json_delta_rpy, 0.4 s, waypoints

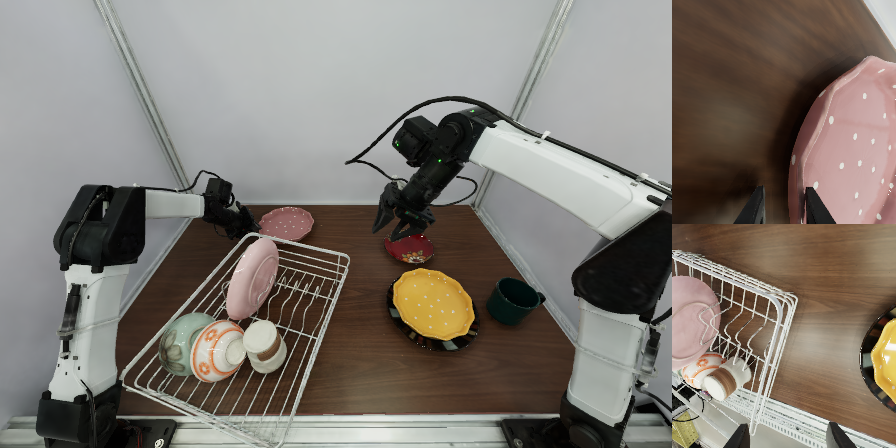R 306 -100 238, -1 47 -88, -3 -88 -47, 43. L 562 283 26, 51 -40 -77, 30 -75 59, 23. Camera -87 6 582, 77 0 -63, 0 -100 0

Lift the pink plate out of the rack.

{"right": {"rotation": {"roll": -0.1, "pitch": 0.0, "yaw": 0.0}, "grip": 0.48}, "left": {"position": {"x": -51.8, "y": 15.5, "z": 64.1}, "rotation": {"roll": -0.7, "pitch": -1.3, "yaw": -2.9}, "grip": 0.26}}
